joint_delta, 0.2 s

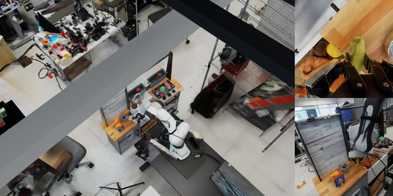R joints 12 56 -5 -105 -8 170 61, 627 70 206, 15 -7 -99, 68 73 5, 33. Camera -612 942 3153, 39 -34 -86, -64 -76 1

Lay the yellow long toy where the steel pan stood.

R523501498507511482522467
